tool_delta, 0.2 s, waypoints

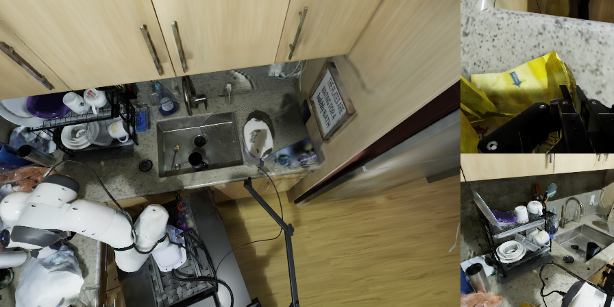R -813 1274 88, 21 96 21, 32 13 -94, 10. Camera 1464, 0 93 37, 100 0 0

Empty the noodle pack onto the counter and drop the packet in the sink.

R504497492500500500491
